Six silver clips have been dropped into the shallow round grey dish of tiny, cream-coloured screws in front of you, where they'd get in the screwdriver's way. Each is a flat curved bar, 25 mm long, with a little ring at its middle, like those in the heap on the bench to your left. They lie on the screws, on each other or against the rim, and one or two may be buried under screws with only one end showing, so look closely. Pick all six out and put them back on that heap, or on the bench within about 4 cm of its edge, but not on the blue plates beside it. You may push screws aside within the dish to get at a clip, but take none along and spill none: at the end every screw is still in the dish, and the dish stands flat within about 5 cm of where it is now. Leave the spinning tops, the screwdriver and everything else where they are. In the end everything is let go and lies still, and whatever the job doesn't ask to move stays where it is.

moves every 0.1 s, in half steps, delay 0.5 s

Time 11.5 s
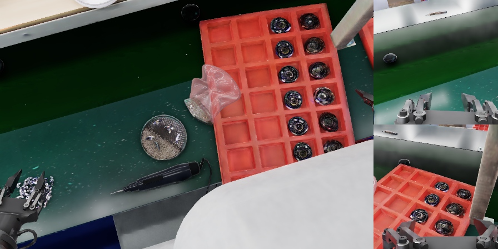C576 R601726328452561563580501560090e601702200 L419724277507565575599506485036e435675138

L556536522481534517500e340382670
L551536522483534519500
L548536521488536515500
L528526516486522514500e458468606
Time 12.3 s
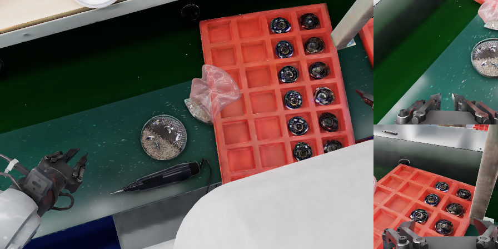C576 R601726328452561563580501560090e601702200 L441734288521582554581517443020e381649177

L525542524475534534500e484364768
L522554529470546542500e507340815
L502564530468554554500e539318839
L473572533469558563500e575304834
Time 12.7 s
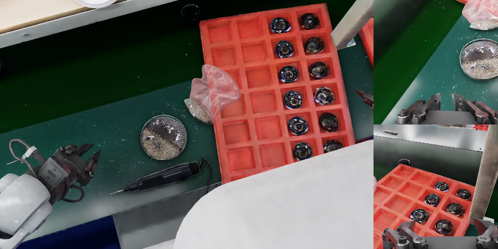C576 R601726328452561563580501560090e601702200 L447737291525583550574516435020e377648190

L453570543474556567500e611316798
L455556554482546557500e631364729
L495538549487532531500
L524534523486524514500
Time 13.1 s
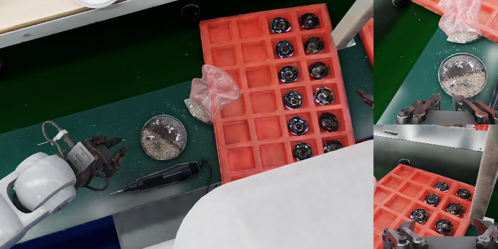C576 R601726328452561563580501560090e601702200 L465740294534585540565509425020e377645215

L522526523492520512500
L511516512495510507500e563468550
L510514508496508505500e569462546
L502514511495512509500
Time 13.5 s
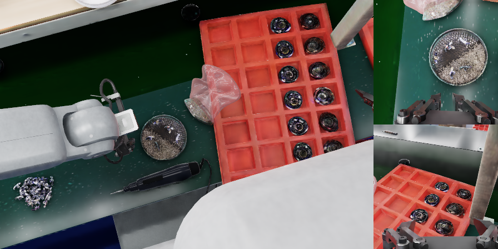C576 R601726328452561563580501560090e601702200 L465752301514598516532511406020e394622263

L507514511493512508500
L507512511496508505500e557482531
L508510507497508503500e555480526
L500506506498506506500
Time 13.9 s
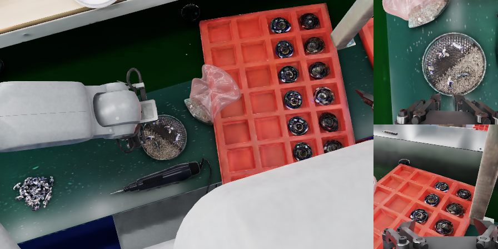C576 R601726328452561563580501560090e601702200 L470757304509599508519507402020e409618278

L500506506498506506500
L503508503495510507500
L505510504494512506500e540498518
L505508504494510504500
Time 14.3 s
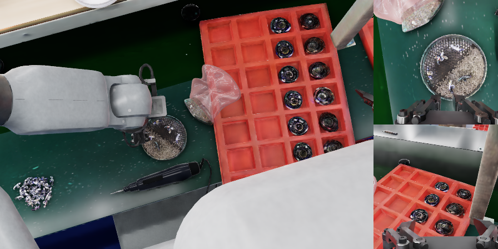C576 R601726328452561563580501560090e601702200 L473759305506600504512503401020e419615284

L499504504
hold
hold
hold
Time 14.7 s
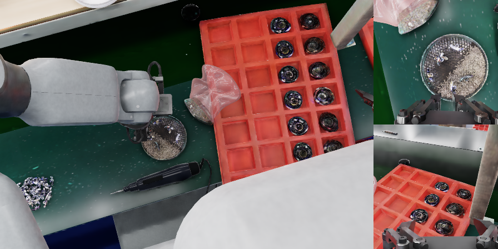C576 R601726328452561563580501560090e601702200 L473760306502600501506501400020e425614287

hold
L503512491500484500500
L505524480500468500500
L508532477500466500500
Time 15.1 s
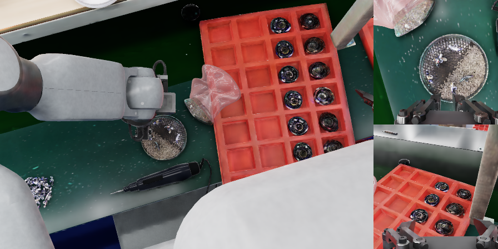C576 R601726328452561563580501560090e601702200 L473761306501600499503499400020e428614288

L509530482498470499500
L508522490499484497500e510514508
L502516501e524496511
L497508503
L497506503
L499502502500500500481
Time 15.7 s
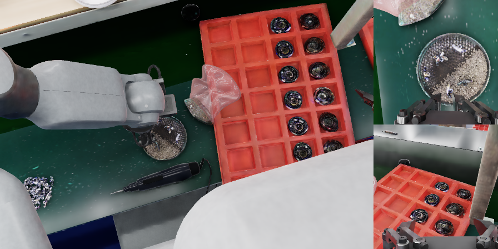C576 R601726328452561563580501560090e601702200 L474766303500600500523500403020e425620288

L500502500500500500481
L501502498499500502490
L501500498499500502492
L501500498500500500492
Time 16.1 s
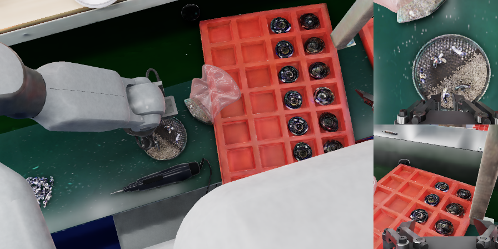C576 R601726328452561563580501560090e601702200 L474769303501600499527499404020e427622289

L500500500500498500492
L500494500
L501488498
L502478501e509472499
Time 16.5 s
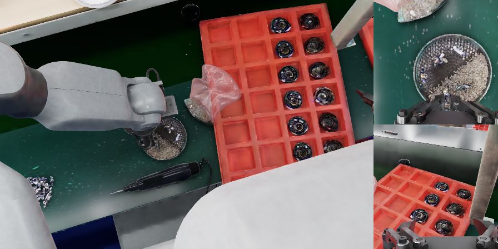C576 R601726328452561563580501560090e601702200 L474769303500600499527499404010e427622289

L501468503e510462497
L499478502
L498492499
hold
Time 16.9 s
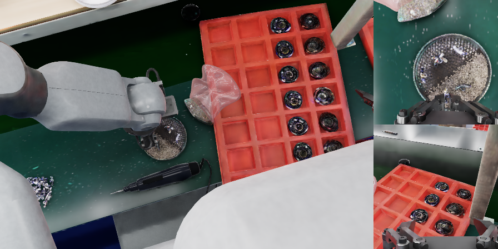C576 R601726328452561563580501560090e601702200 L474768303500600499528499404010e428620289

hold
hold
L482494490500502500492
L466486482500504500491
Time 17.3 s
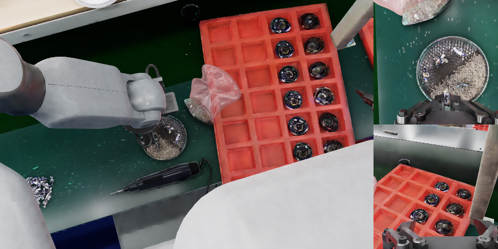C576 R601726328452561563580501560090e601702200 L474764303501600500528499404010e428616289

L445486474500506500492
L439488470500508500491
L439490468499506502492
L439492468500506500492
L437496467500506500492
L430496465497506501492
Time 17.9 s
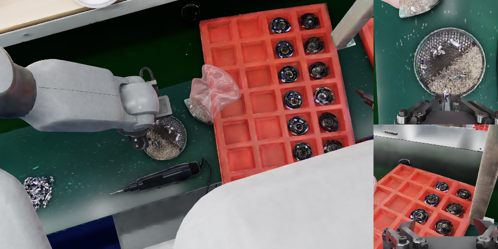C576 R601726328452561563580501560090e601702200 L469762300501600500525500403010e425613286

L456496476
L453498477500504500492
L444500472500508500492
L430500465499506502491
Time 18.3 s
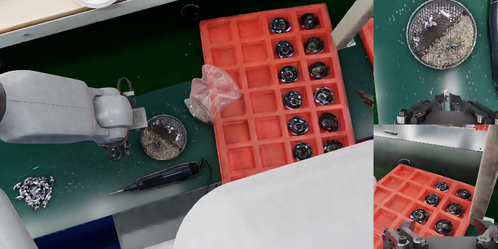C576 R601726328452561563580501560090e601702200 L458761295501600500521500402010e419609282

L455500478
L453502477500504500491
L444502474500506500492
L429504466500506500491
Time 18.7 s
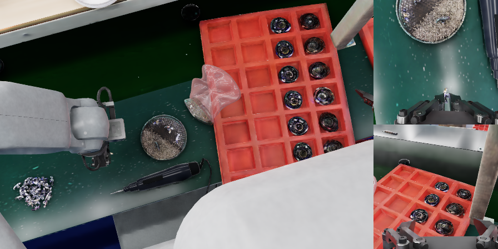C576 R601726328452561563580501560090e601702200 L445761289501600499515499401010e414606277

L453502477e473496475
L453504477499504502492e471502475
L445508474500506500491
L437510467500504500491
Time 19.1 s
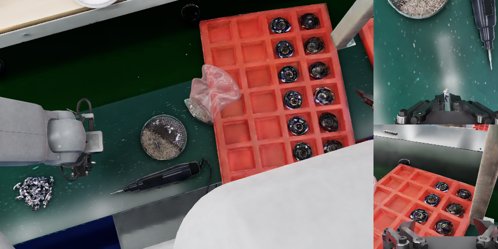C576 R601726328452561563580501560090e601702200 L434761284500600499511499401010e409604273

L450506478
L459508485499504502491
L462510489e470512472
L464512487502502501491e463514466
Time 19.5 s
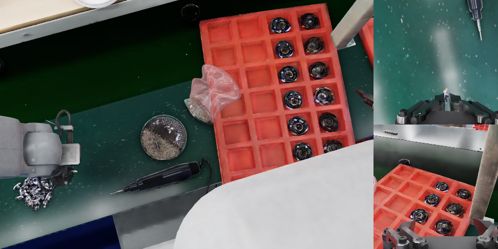C576 R601726328452561563580501560090e601702200 L424763278501600499506499400010e404603268

L476510489
L479508493500502500491
L481506493
L485506495e475512474
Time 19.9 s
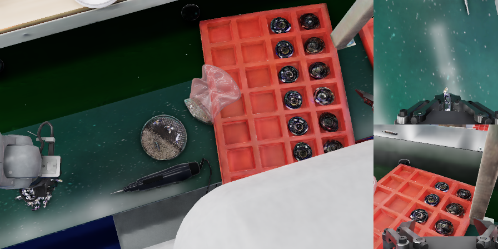C576 R601726328452561563580501560090e601702200 L415764274500600499503499400010e400603265

L489506494500502500492e472514471
L494508500
L494506500
L492506499
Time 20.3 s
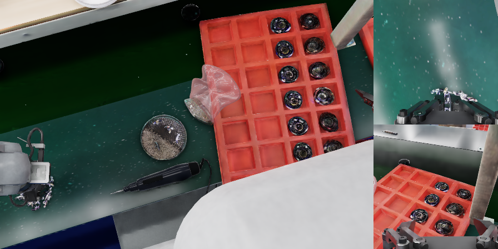C576 R601726328452561563580501560090e601702200 L411766272501600499503499400010e396605261

L491506497e482512479
L492506497500502500514e482510479
L499502502500500500509
L502500507502500501506
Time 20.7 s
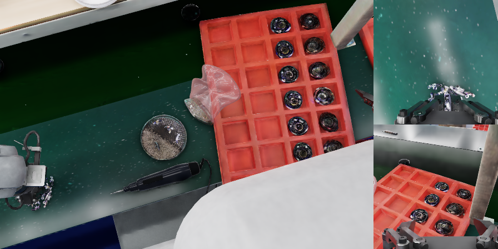C576 R601726328452561563580501560090e601702200 L409767271500600499502499400010e393607257

hold
hold
hold
hold
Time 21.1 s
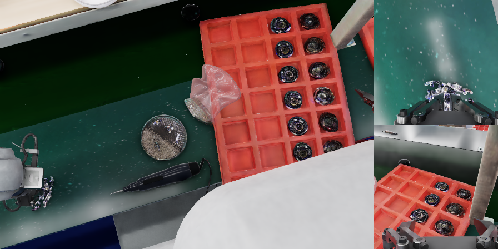C576 R601726328452561563580501560090e601702200 L407768270500600499501499400014e391608255

hold
hold
hold
L513492505500502500500
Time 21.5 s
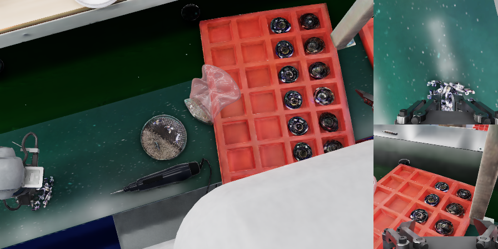C576 R601726328452561563580501560090e601702200 L407768270500600499501499400018e391608255

L528482512
L548478526500506500500
L558478533500508500500e511496512
L552484527501506498500e506500508
L555488524501504498500
L560490528500506500500
L565490532500508500500
L564494529498508499500
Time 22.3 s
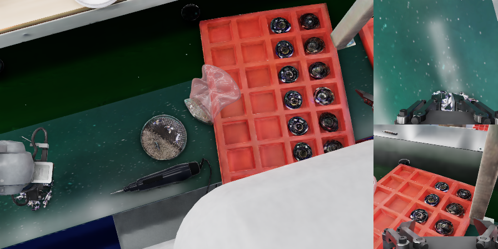C576 R601726328452561563580501560090e601702200 L415764275499600499498499400018e393607257

L566494530498508499500
L563494533500506500500
L563496533501506498500
L565498533500506500500
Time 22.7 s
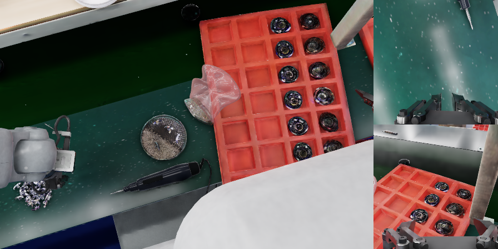C576 R601726328452561563580501560090e601702200 L425762280500600500495500400018e396607261

L563500533500506500500
L565500533500508500500
L563502533502506501500e551506541
L564500535503506499500e552506540
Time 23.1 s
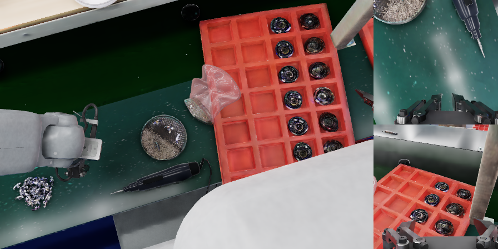C576 R601726328452561563580501560090e601702200 L440761286501600499490499401018e403609270

L560502534500506500500
L561504537500506500500
L564504535500506500500
L562506535500506500500
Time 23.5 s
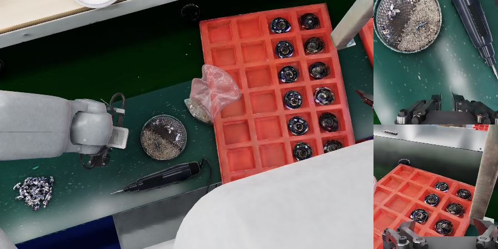C576 R601726328452561563580501560090e601702200 L453761292500600499485499401018e411611277

L562508535502506501500
L557508531502506501500e527530520
L538504520e509526510
L530506517
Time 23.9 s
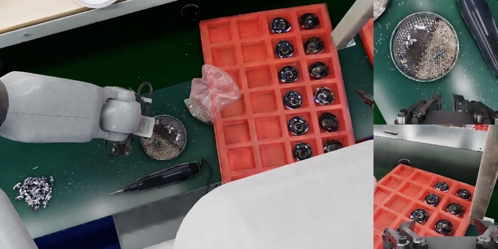C576 R601726328452561563580501560090e601702200 L464761298500600499481499402018e419613283

L529506519500502500500
L532506518
L524506515500502500500
L519506511e503520503
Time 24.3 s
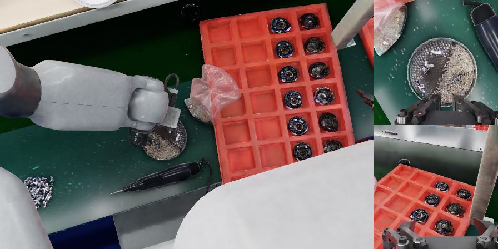C576 R601726328452561563580501560090e601702200 L476762304500600499477499403018e427617288

L514504509e497518501
L511504506
L508502507500502500500
L511504506
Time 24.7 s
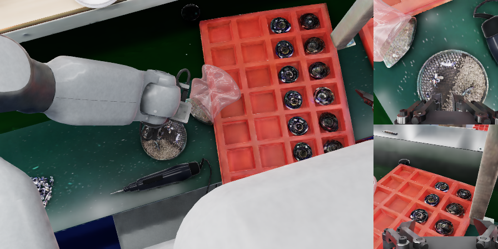C576 R601726328452561563580501560090e601702200 L482764307500600499476499403018e430621290

L510504508
L511504506e497516501
L507502505e494516500
L504502501
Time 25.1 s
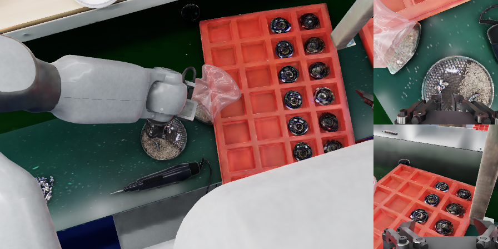C576 R601726328452561563580501560090e601702200 L484765308500600499475499403018e431623291

hold
hold
hold
hold
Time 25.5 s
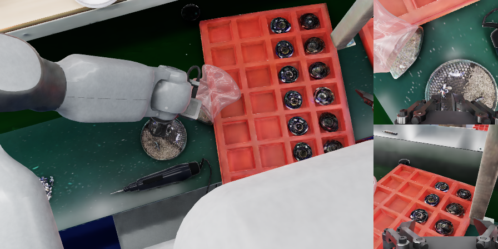C576 R601726328452561563580501560090e601702200 L486765309500600499474499403018e432625291

hold
L501508503
L501516503
L500518500
L498516499
L500510500
L500506500e492514497
L500504500500502500482e491512497
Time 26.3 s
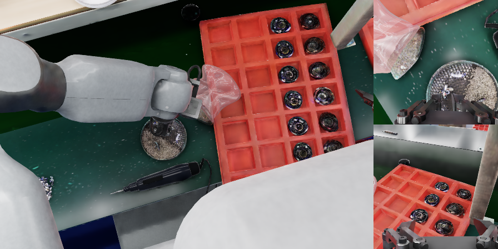C576 R601726328452561563580501560090e601702200 L487767310500600499475499403018e432627291

L501502498500500500482
L500500500500500500491
L501500498500500500492
L501500498500500500492
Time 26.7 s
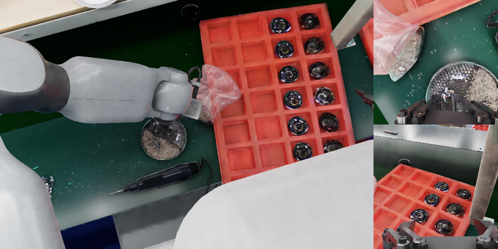C576 R601726328452561563580501560090e601702200 L487769310500600499474499403018e432629292

L500494500
L500488500
L500476500
L500468500
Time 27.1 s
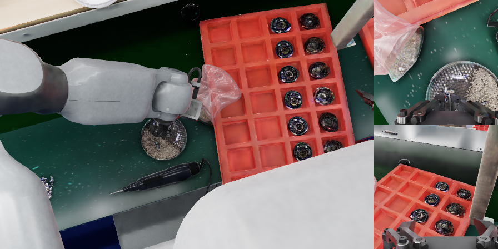C576 R601726328452561563580501560090e601702200 L487769309500600499474499403010e431629291

L499478502
L500492500
hold
hold
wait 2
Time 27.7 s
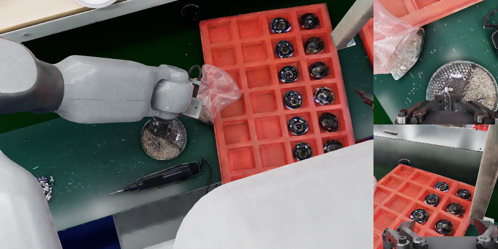C576 R601726328452561563580501560090e601702200 L487765309500600499474499403010e430627291

L485494495500496500492
L469488487500492500492
L448488479500486500492
L438490472500484500492
L444492474500486500492
L446494472500486500492
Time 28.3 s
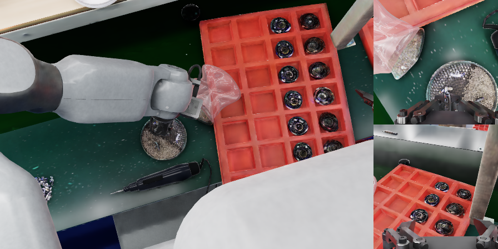C576 R601726328452561563580501560090e601702200 L486764309500600499475499403010e428626290

L438496472500484500492e466472475
L432496470497482501492e471466475
L430496471499484502492
L430498469500482500492
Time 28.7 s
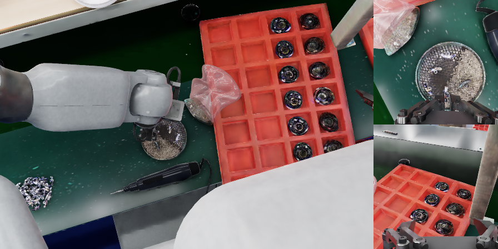C576 R601726328452561563580501560090e601702200 L475762305500600500486500401010e419623285

L434500466498482499492e468474470
L434500470500484500492e480468474
L429500473501484503492
L431502467499482502492
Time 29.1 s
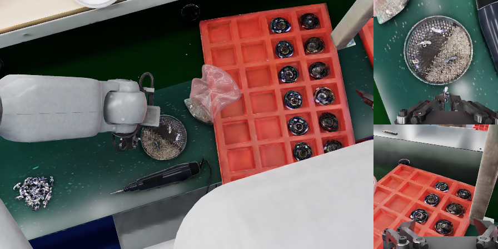C576 R601726328452561563580501560090e601702200 L464761300500600500496500400010e412619280

L433502468498482499492e478476471
L432504470498482499492e486472474
L427502472499482502492
L430504469499482502492
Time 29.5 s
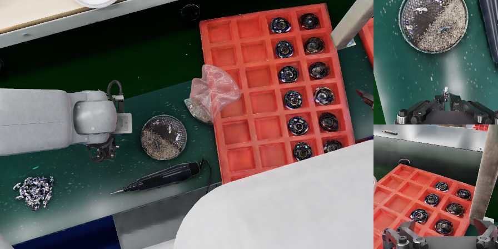C576 R601726328452561563580501560090e601702200 L448761294501600500511500401010e404614272

L432506470499482502492e479486469
L433508472500482500492e486484474
L429508473502482501492
L427510472501482503492
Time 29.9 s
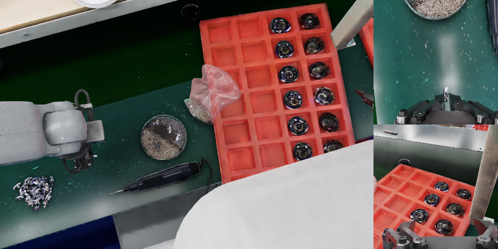C576 R601726328452561563580501560090e601702200 L435761288501600499524499403010e398611265

L435510473499484502492
L457506485500490500492
L464508489500492500492
L465510490500492500492e499498497
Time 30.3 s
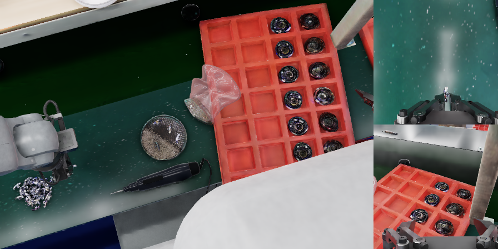C576 R601726328452561563580501560090e601702200 L424762282501600499534499406010e394609259

L464510487499492502492e501498498
L470508489499494502492
L477506494500494500492
L481504493
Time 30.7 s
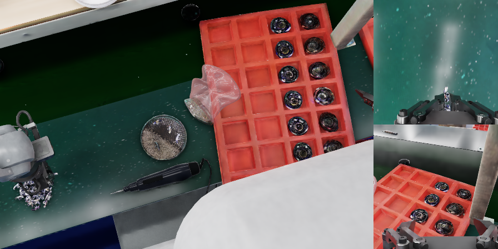C576 R601726328452561563580501560090e601702200 L413764278501600500544499410010e389609253

L485504495501496503492
L487506495
L489506494500496500492
L489508494
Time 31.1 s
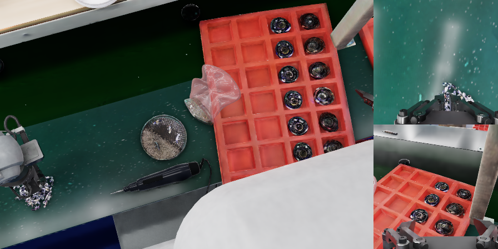C576 R601726328452561563580501560090e601702200 L408766276501600499548499412010e388609252

L487508493
L489506494498498499492
L493504495498498499514
L496502499499498502509
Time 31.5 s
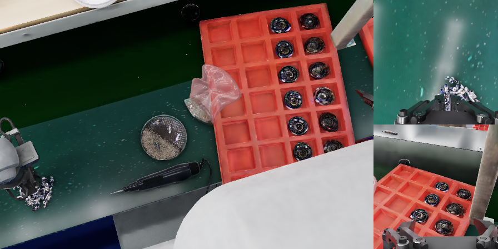C576 R601726328452561563580501560090e601702200 L405766275501600500550500413010e388609250

L499502497499500502506
hold
hold
hold
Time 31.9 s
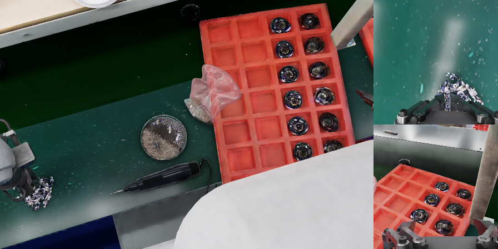C576 R601726328452561563580501560090e601702200 L403767274501600500551499414011e387610250

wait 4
L515490505500494500500
L531482509500490500500
L553478519503488499500
L566480523503486499500
L562484522501488498500e520492528
L563488520501486498500e526492539
